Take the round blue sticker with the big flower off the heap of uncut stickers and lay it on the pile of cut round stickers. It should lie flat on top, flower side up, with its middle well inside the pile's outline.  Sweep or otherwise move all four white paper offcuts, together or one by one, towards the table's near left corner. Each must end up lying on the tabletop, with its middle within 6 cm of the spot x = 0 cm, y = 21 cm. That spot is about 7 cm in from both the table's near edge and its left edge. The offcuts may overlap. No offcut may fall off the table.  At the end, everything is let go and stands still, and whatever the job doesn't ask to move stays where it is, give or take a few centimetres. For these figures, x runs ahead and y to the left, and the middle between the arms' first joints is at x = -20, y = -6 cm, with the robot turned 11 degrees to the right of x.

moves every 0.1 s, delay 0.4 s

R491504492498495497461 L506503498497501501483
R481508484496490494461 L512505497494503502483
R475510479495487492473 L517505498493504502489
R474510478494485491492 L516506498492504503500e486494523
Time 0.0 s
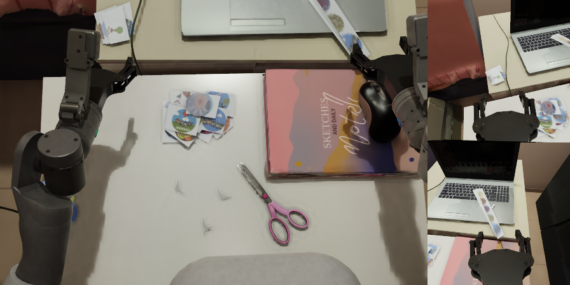C577 R562730345488557582599499515073e590722219 L448736341510559580599500487072e422724218

R475510478494484491500e532482511 L517506497492504503500e469485528
R476508480495484491500e532480516 L510505498492505506500
R478509481495485490500 L512505499492505505500
R477508481494484490500 L512504500492504505500
R478507482494484490500e535466536 L511504499492505505500e482481531
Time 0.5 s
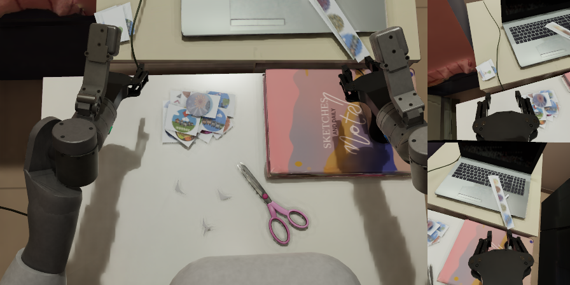C577 R552735336479565573593490535034e599717220 L456740339513569571598500482056e421723225

R482506484495484489500 L510504499492505504500e485481531
R481506485495484490500 L509504500492504505500
R482506486495484490500 L511504500492504504500
R483506486496484490500 L513504500492504504500e497484529
R484506487496485490500 L511504499492504504500e495480529
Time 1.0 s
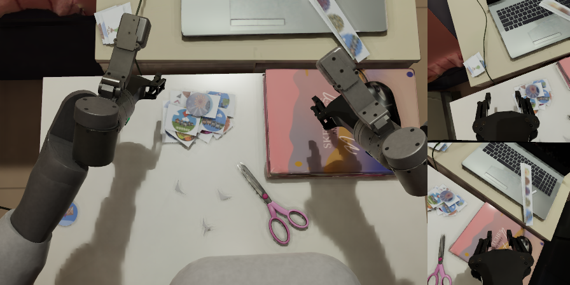C577 R540740325472577558577482561034e614705233 L462743336513580558596503473056e411715240

R482506486495485490500e499461547 L509504500492505505500
R483505488496484489500e493460548 L509504500492504505500
R483504489496484489500 L511504500492504504500
R481505487495484490500 L508503501492504504500
R481506486496484491500 L509504500492504504500
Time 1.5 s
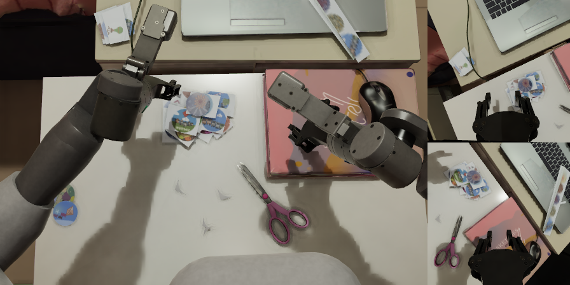C577 R529745315471587540554480582034e619688253 L469746334512590543594504465056e409707254

R481506486496484491500 L510504500493504505500
R480507484495484490500e465468538 L512504499492505504500e509473527
R480507485495484490500e460469535 L512504499492505504500
R479507485495484490500 L511504500492504505500
R478508484495485490500 L513506499492504504500
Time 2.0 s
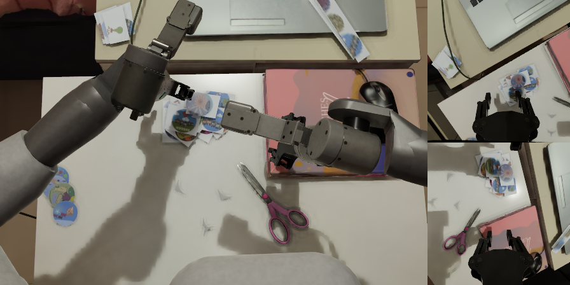C577 R519749307477595523525482595034e610672274 L475749333509596527590504457056e409695268

R477509482495485491500 L512507500492504504500
R478509482496485491500e445471520 L513508498492504504500e520479521
R487506490498491494500e460472512 L508504500496503503500e512479515
R490505495500493495500 L504504502498502503500
R489507493498494496500 L504507501497501502500
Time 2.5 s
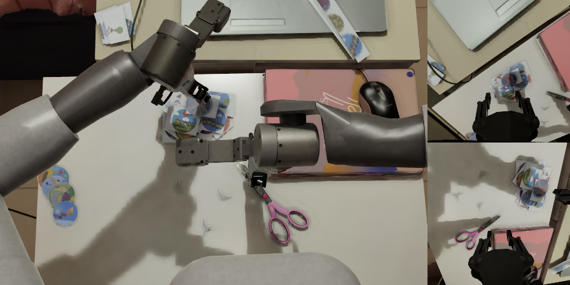C577 R508753296489599507494492600034e590660290 L482752331504599511587502450056e416686279

R487507490498494497500 L506507498496502501500
R492506494499496497500e472483502 L504505499497501501500e508485508
R495507495499498498500e476483501 L503504500e505482508
R498507503 L498502504
R498507500 L499503502
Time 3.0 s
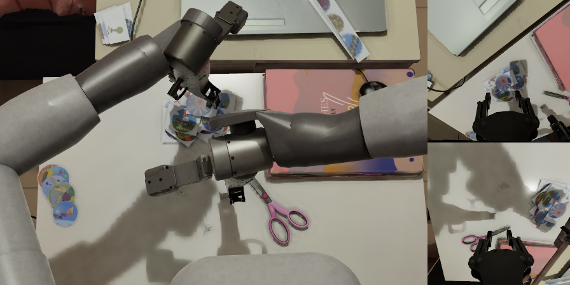C577 R500757290498600501478499598034e572652295 L486756330500600502584501446056e423680285

R498507497 L501504500
R498508497e489495500 L501505499e502487504
R498508497e488494499 L501504499e502482505
R500505501 L497501504
R500503500 L499501502
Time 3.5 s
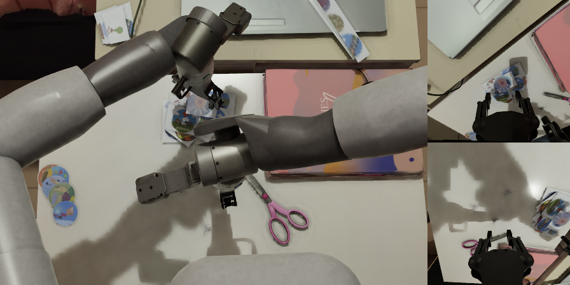C577 R498760288500600500476500597034e564649296 L487758330500600500584501445056e425676287

hold
hold
hold
R498507499500498500500 L501505501
R496511498 L501509501
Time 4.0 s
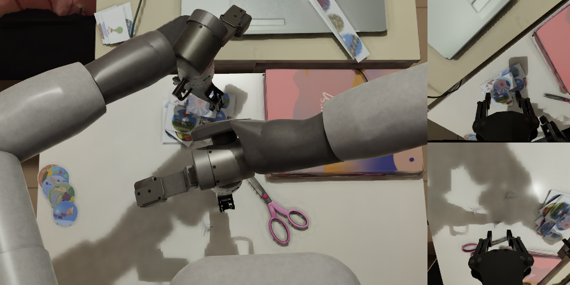C577 R497762287500600500476500597034e560648296 L487759330500600500584500445056e426672288

R497511497500498500500 L501511499
R497509498 L501509499e504494503
R499505499 L501505500e504488504
R499505500 L497503503
R500507501 L498504502
R500508500 L500506501
R500508500 L500507500e504495502
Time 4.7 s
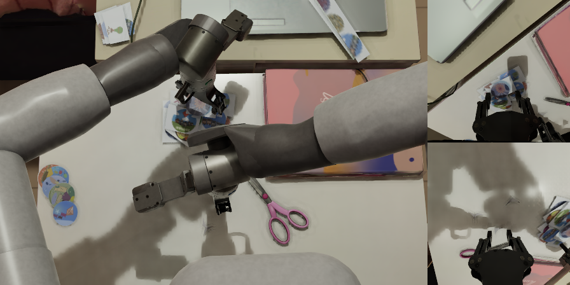C577 R495767286500600500473500596034e558651296 L488763329500600499584499445056e427673289

R500506500 L500505499e504492503
R500503500 L498501502
L499500502
hold
hold
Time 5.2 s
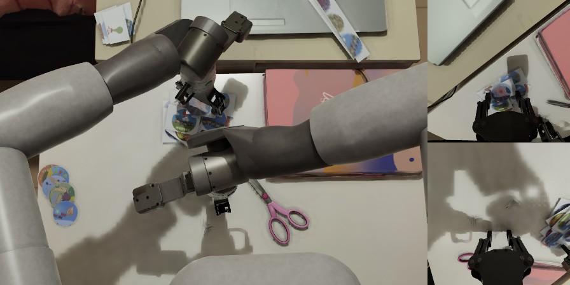C577 R495770287500600500473500596034e557653296 L488766330500600500584500446056e428671289

L500501502
R499502500 L500502502
hold
hold
hold
hold
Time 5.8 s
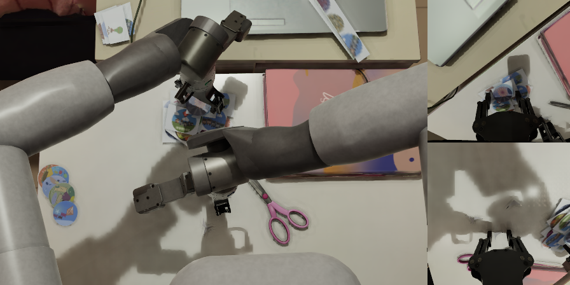C577 R495770287500600500473500596034e557653296 L487766331500600500584500445056e429670290

hold
hold
hold
R500501500 L500501500
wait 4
R500501500 L500501500
R500502500 L500502500
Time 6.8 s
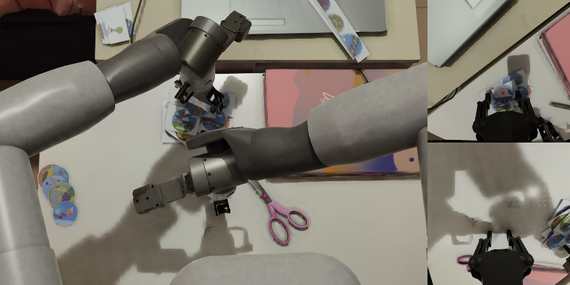C577 R495771286500600500473500596034e557654296 L487767331500600500584500445056e429670290

R500502500 L500502500
hold
hold
hold
R500501500 L500501500
R500502500 L500502500
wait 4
R500501500 L500501500
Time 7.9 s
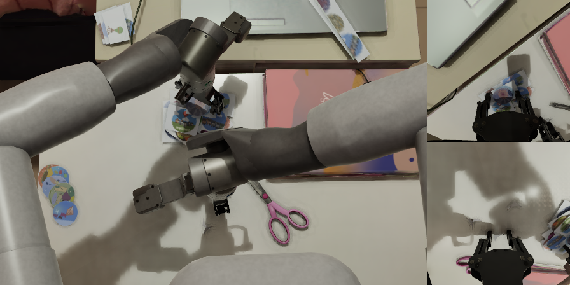C577 R495772287500600500473500596034e556654296 L487768331500600500584500445056e429671290

R500502500 L500502500
R500502500
R500502500
R501502500
R500502500
R500502500
R501502500
R501502500
R500502500
R500502500
R501502500
R500502500
R500502500
R501502500
R501502500500499500494 L500499500500500500494
R500502500500499500494 L500498500500500500494
R500502501500500500488 L500498500500500500488
R501502501501500500488 L500499500500500500488
R501501501501500500488 L500499500500500500488e502492502
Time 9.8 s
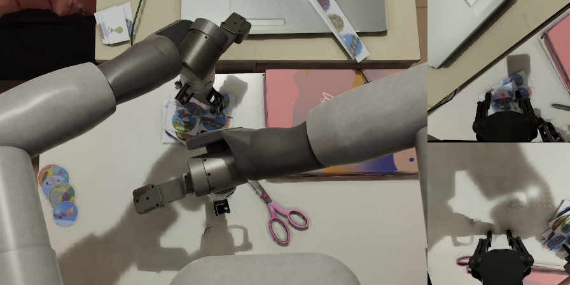C577 R495772286500600500473500596033e556655296 L487768331500600500584500445055e429671290

R501501501500500499489 L500499500500501500490e502492502
R501501501500500499494 L500499500500501500494
R501501501500500500494e503504500 L500499500500500500494
R501496501500500500494e505501500 L500496500500500500494
R501492501500500500504 L500491500500500500504
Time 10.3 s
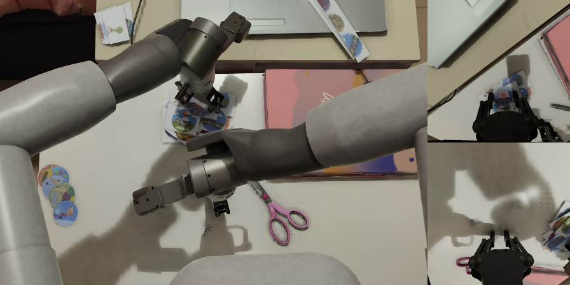C577 R495772286500600500472500596022e556655296 L487768331500600500584500446045e429670290

R499480499 L499480502
R498471500 L498473502
R498480501 L499482503
R498492501 L499493502e501489501
R499497499 Le501493501
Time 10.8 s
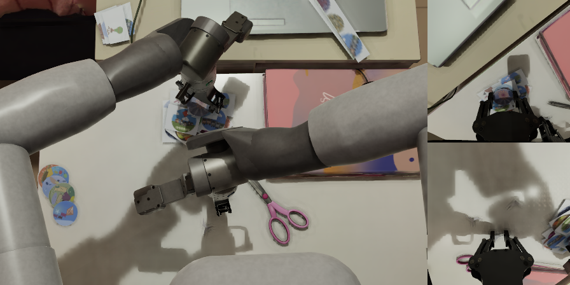C577 R496770286500600500472500596022e557654296 L488765330500600500584500445045e429668290

R499497500
R499497500
hold
hold
hold
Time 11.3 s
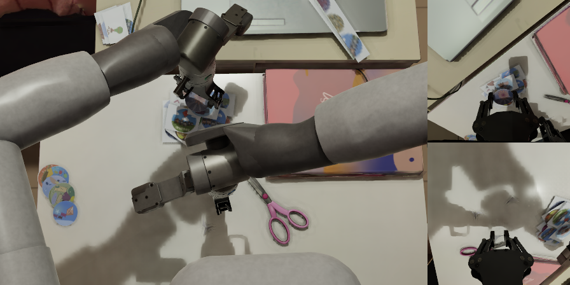C577 R495765287500600500472500596022e559650296 L487760331500600500584500445045e428663291

hold
hold
R490498495500501501500 L489501493
R480495491500501502500 L477501487
R472495487499502507500 L468501484500497500500
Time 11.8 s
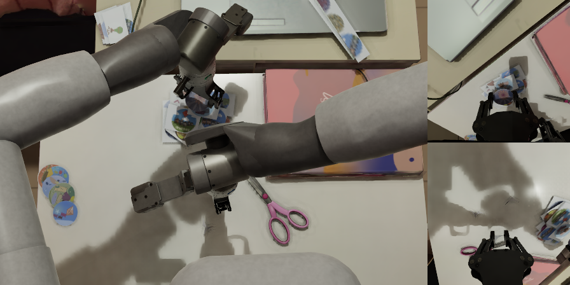C577 R495764287500600500472500596022e559650296 L487760331500600500584500445045e427663290

R471496487499504510500 L468501482500496500500
R472497486498504512500 L468501481500496501500
R472498485497504513500e507513500 L468501482500496501500e472491484
R473499485497505514500e508516500 L468501482500496500500
R473500486498505514500 L467500482500496500500
R473501484497506514500 L468501481500496500500
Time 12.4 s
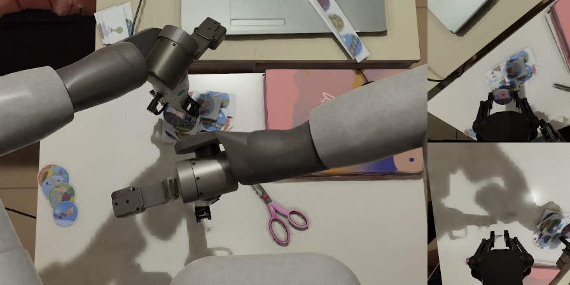C577 R484762283489599500477497597022e559655296 L476760323500600500586500448045e416661285

R472501484497506514500 L468501482500496500500
R473501484497505515500 L468501482500495500500
R472501484498505515500e511537492 L468501482500495500500
R474502485498506514500e510539490 L469501481500495500500
R472501482496506514500 L469501481500495500500
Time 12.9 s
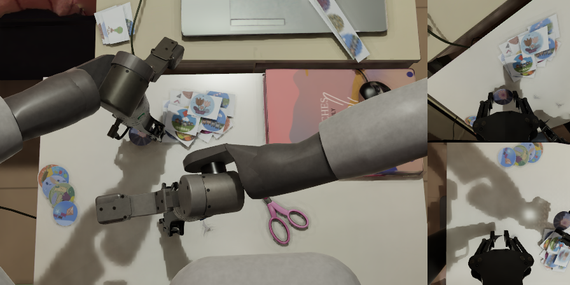C577 R469761276464593499487496599022e563664295 L460761314500600500589500454045e402659276

R473501484497505514500 L469501482500496500500
R473501485498505513500 L468501481500496500500
R474504484498504511500e498534485 L468500480500496500500
R474504483498504511500e496535483 L469500480500496500500
R473505484497504509500 L469501481500496500500
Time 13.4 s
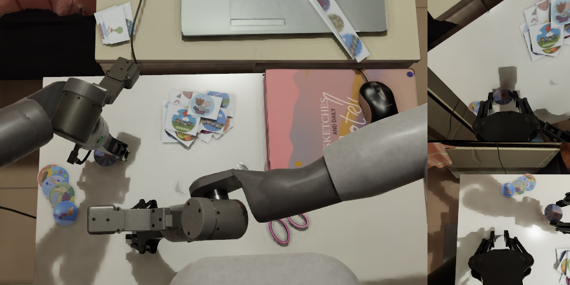C577 R454760270440580502498497600022e566679291 L444761305500600500592500462045e390658262

R475507485498502505500 L471502483499497500500
R484506490 L481501488
R487508491e491516489 L488507492
R486509493e490518487 L490512493
R485508491 L489514492
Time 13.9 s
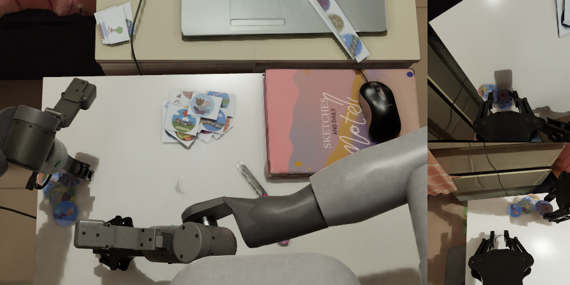C577 R441761264426568505506499600022e564693285 L428761295500600501595500468045e382658246

R489505493 L491510494
R491505495 L494509496
R493505496e496511491 L497508498
R494506495e498513489 L498508499
R494505495 L498507499
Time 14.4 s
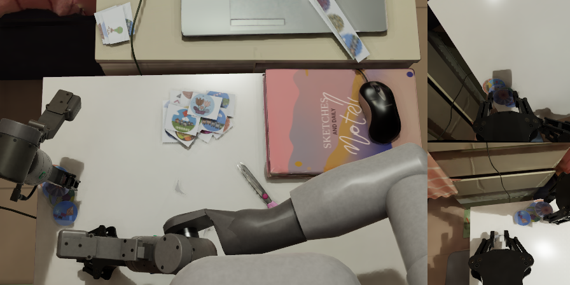C577 R434764260426567505506500600022e558699281 L423765292500600500595500468045e380659241

R494505496 L498507499
R493504496 L498507499e502496506
R496503497 L498505499e501496505
R498502497e501508493 L497501501
R500502498e502507493 L498500501
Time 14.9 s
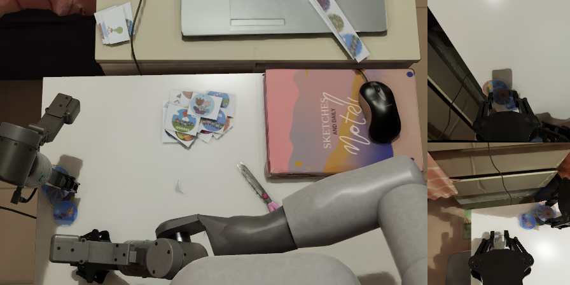C577 R431766259426567505506500600022e556703277 L422768292500600500595500468045e380660241

R500502498 L498500501
L498500501
L498500501
L498500501
hold
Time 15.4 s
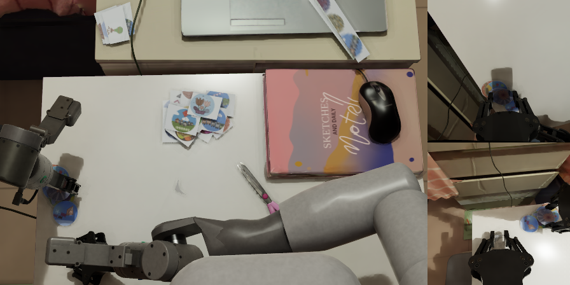C577 R429767258426567505506500600022e555705275 L422770291500600500595499468045e381659243

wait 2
R501500500500500500521 L499500500500500501514
R501500500500500500521 L500499500500500501512
R508492506500500500515 L502492499500500500508
R516484511 L501485499
R521481519501498498500e524493508 L500476500
R524484521502497495500e521490509 L501470500
R525488523502496491500 L502468499
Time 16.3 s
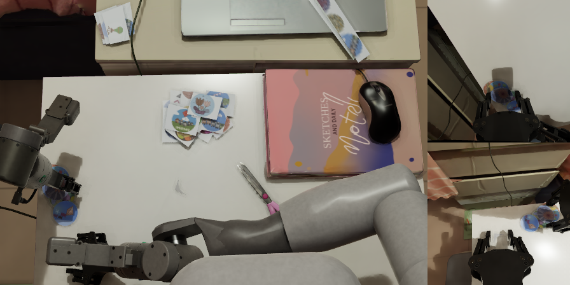C577 R430767258426567504506500600040e556705276 L422769291499600500595501469055e381659242

R525491522503493487500 L502469498
R524492524504492486500 L502472497
R523493523504492486500 L501475497
R521493522504492486500 L501485499
R521494522504492486500 L501495501
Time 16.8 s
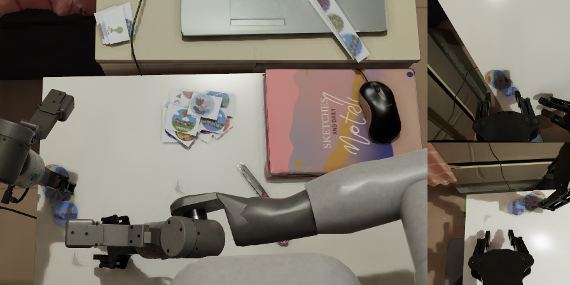C577 R443764265436576500499499600042e564699281 L422757290499600499595500469055e379657236

R522496521505492485500
R523497521505491484500
R523497520504491484500
R524498523505492485500
R522499522505492487500e478457506
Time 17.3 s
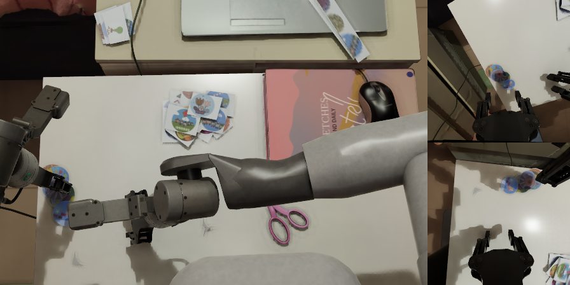C577 R457763275460591497484497599042e560683290 L422749289499600500595501469055e378656231

R519500519504493489500e479463503
R515499517504495491500
R508499510502497495500
R506499507502498497500
R507500507502498497500
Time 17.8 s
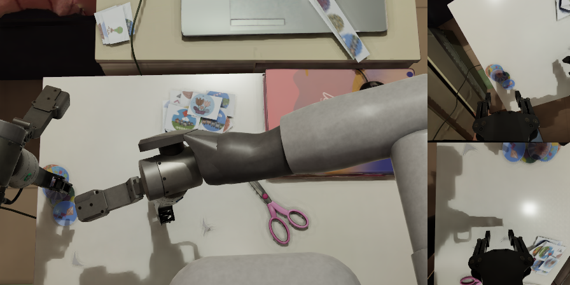C577 R469764283486599497469499595042e551666294 L422749289499600500595501469055e378656231

R507500506501498497500
R505500506501498498500
R504499506501498498500
R505499505501498498500
R504499505501498498500
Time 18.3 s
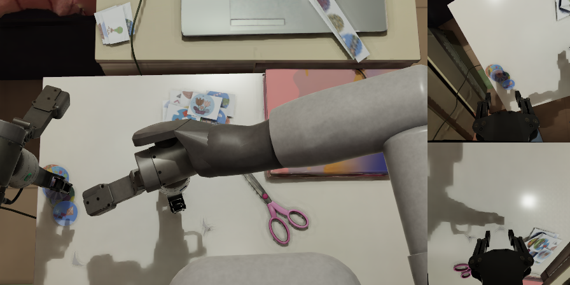C577 R475764287496600499465499594042e547659294 L422749289499600500595501469055e378656231

R503499503
R500499502
hold
hold
R499498500
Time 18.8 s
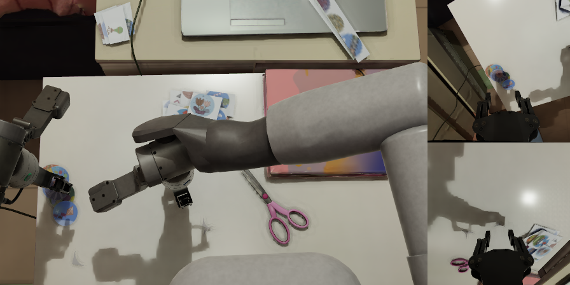C577 R478765290500600500463500593042e546656294 L422749289499600500595501469055e378656231

R499498500
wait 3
R499506500500497500500
R499510499500496500500
R501513497500496499500
R501511496499497500500
R500507496
R501506499
R501508500
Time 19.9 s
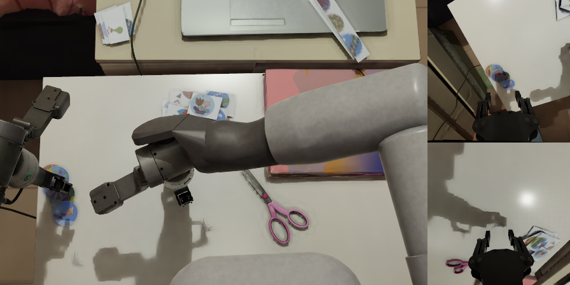C577 R478767290500600501459499591042e545657294 L422749289499600500595501469055e378656231

R501509500
R500509499
R500506498
R500503497
hold
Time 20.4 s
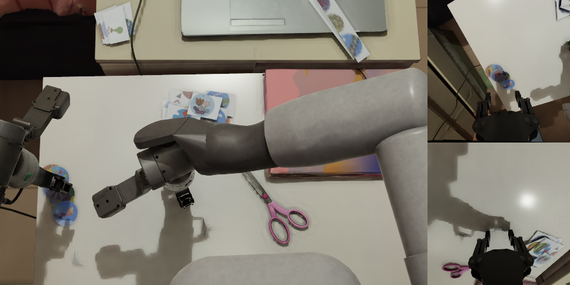C577 R478770290499600500457500590042e545660294 L422749289499600500595501469055e378656231

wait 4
R500501500500500500494
R500501500500500500494
R500501500500500500488
R500501501500499500488
R500501501501499500488
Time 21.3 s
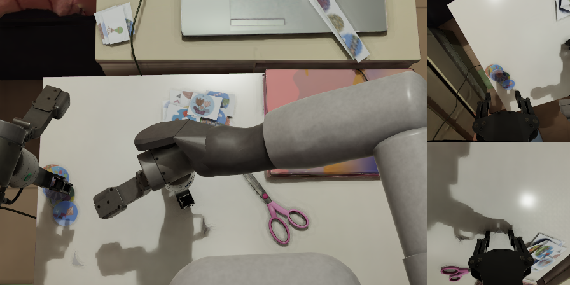C577 R478772290500600500457500590041e545662293 L422749289499600500595501469055e378656231

R500501501501500500489e502505500
R501496500500500500494
R501492500500500500494
R500480501500500500494
R499472501500500500504
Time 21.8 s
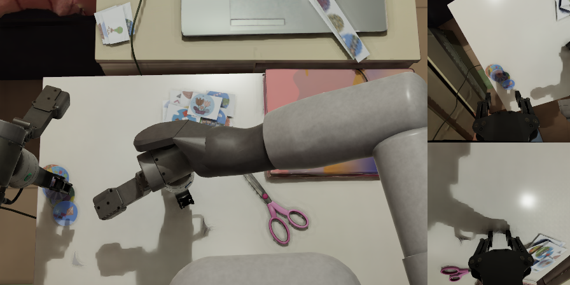C577 R478772289500600500456500590030e545662293 L422749289499600500595501469055e378656231

R499480503
R500492502
R501498500
hold
hold
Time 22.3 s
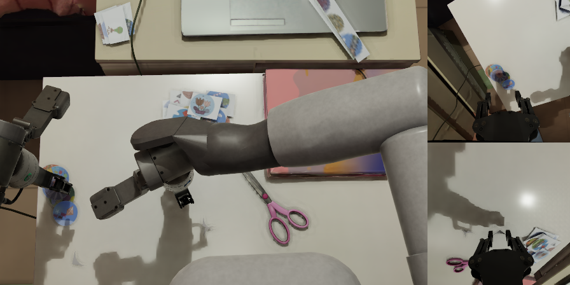C577 R478765289500600500456500590030e547659294 L422749289499600500595501469055e378656231

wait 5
R488497494499502504500
R477494487498504507500
R471495481496507512500
R471497480495508516500
R474499479494509517500
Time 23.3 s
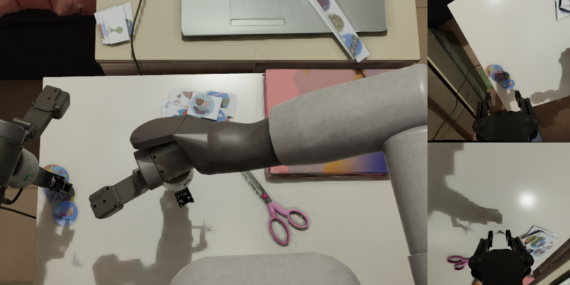C577 R477764289499600500457499590030e548659294 L422749289499600500595501469055e378656231

R475499479494509517500
R475500479494509517500
R476500480494509517500e519532490
R476501479494509517500e517529488
R477501481495509517500
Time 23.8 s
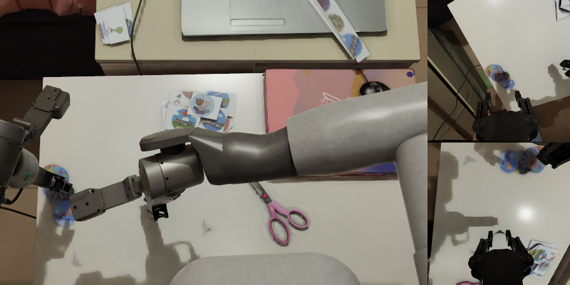C577 R463761282474597497470495595030e555672293 L422749289499600500595501469055e378656231

R475504479494509517500
R474507479494509517500
R485506485496505509500
R490510488498503504500
R485510491499503504500
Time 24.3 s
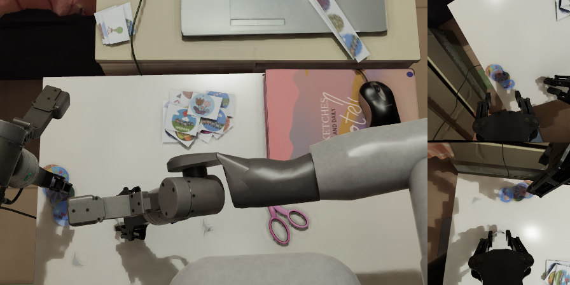C577 R450760274445583497488496599030e564689287 L422749289499600500595501469055e378656231

R485512486498501503500
R489509490
R493509493e494512490
R493508494e495512490
R493507493
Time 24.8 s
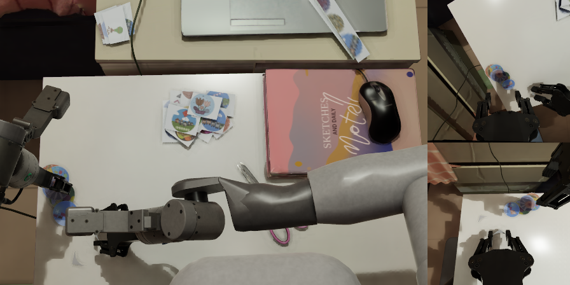C577 R441763268433574498496499600030e564699281 L422749289499600500595501469055e378656231

R494505495
R494505496
R495506495
R495507494
R497505495
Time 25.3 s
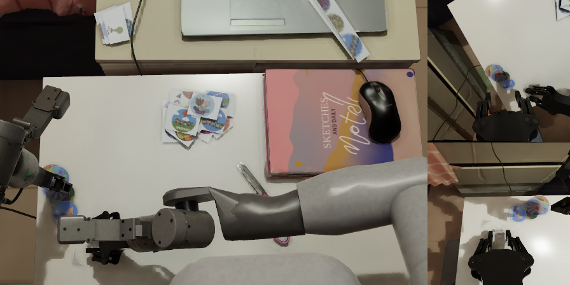C577 R437767266432573498496500600030e561703278 L422749289499600500595501469055e378656231

R498503497
R499502498e501505496
R500501498e501504496
R500501498
hold
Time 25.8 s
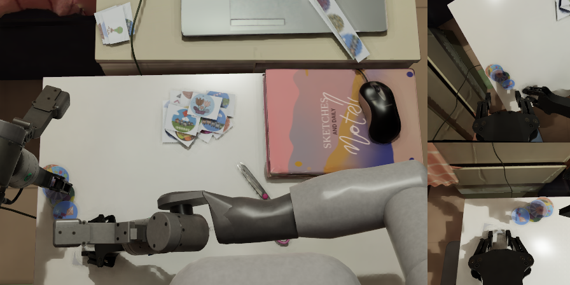C577 R435769264432573498497500600030e559704277 L422749289499600500595501469055e378656231

hold
hold
R500500500500501500514
R500499499500501500513
R510490500500500501509
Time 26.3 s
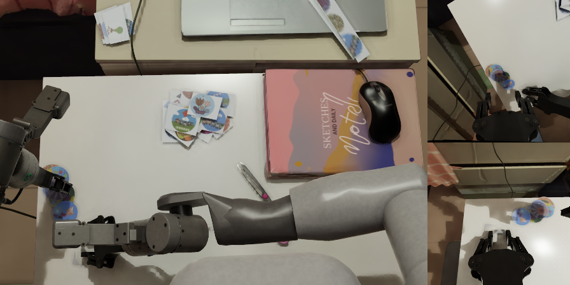C577 R435769264432573498496500600030e559705276 L422749289499600500595501469055e378656231

R520481502
R528481506499505496500
R531484506497509492500
R530489503495511491500
R529493502495513489500
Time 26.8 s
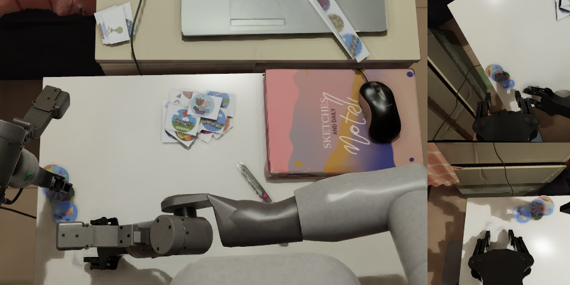C577 R438767263432573498497500600042e561705275 L422749289499600500595501469055e378656231

R527496501495513488500
R525497500494513489500
R524497500494514489500e497507491
R524497501495514489500
R525497505496513488500
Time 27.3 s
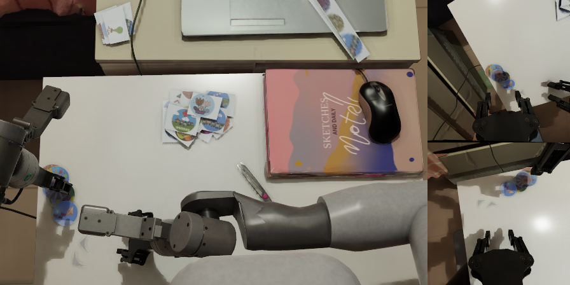C577 R455763267447585505515504599042e569709271 L422749289499600500595501469055e378656231

R523498502495513488500e497462545
R525498506497513487500e496437567
R531500516501512486500
R529501513500511487500
R524501508498509489500e493459525
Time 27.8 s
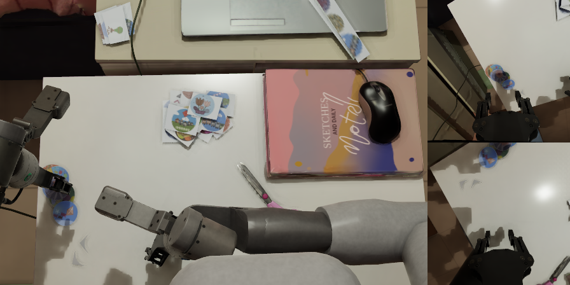C577 R469763265469595504542510590042e568712267 L422749289499600500595501469055e378656231

R519501508499507492500
R516501507500505494500
R513502503499504496500e498479510
R511501504500503497500e497476510
R510500505501502497500
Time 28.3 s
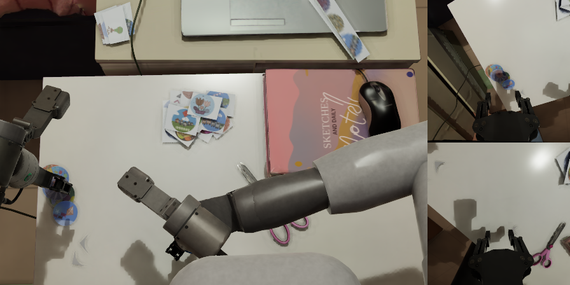C577 R482763268490600502561504579042e565688288 L422749289499600500595501469055e378656231

R508500501500501497500
R507501500499502497500
R505501498498503499500
R506501500499502498500
R503500500
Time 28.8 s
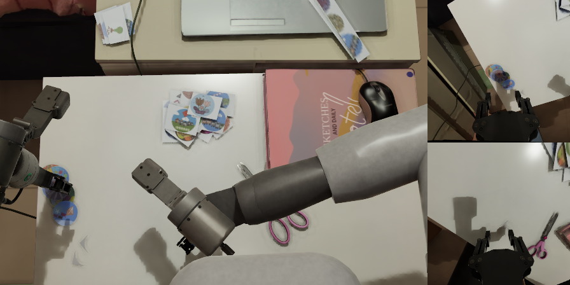C577 R488764269497600502566500575042e565680291 L422749289499600500595501469055e378656231

hold
hold
hold
hold
hold
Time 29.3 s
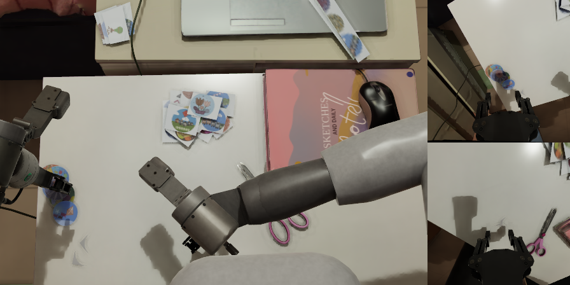C577 R490765269499600501568500573042e567683290 L422749289499600500595501469055e378656231

R502505502500504500500
R503510504500508500500
R502509502500506500500e498492503
R500508500499505500500e496490505
R500506503501505500500
R500507501500506500500
R500506499499504500500
R500507500e497498501
R500508499500502500500e497498501
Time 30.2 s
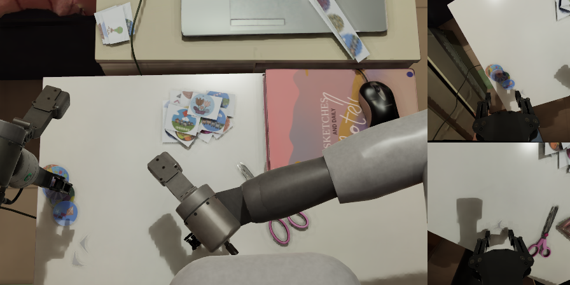C577 R491768271499600501576500566042e567681291 L422749289499600500595501469055e378656231

R500506501
R498503500
R498501499
R498501499
R499501499
